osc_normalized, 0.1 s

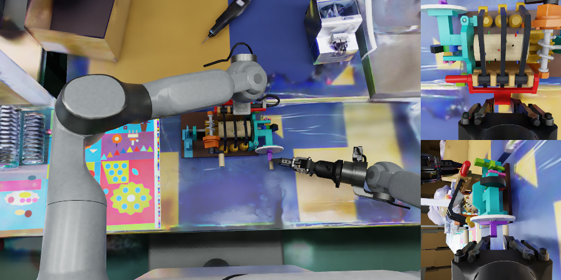R 357 -180 62, 27 89 -37, 0 -38 -92, 25. L 547 -57 115, 23 0 -97, -1 100 0, 30. Camera 136 23 1135, 26 -1 -96, -3 -100 0

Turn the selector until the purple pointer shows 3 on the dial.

[0.004, 0.004, 0.015, -0.109, -0.006, -0.001, 0.41, 0.000, 0.000, 0.000, 0.000, 0.000, 0.000, 1.00]
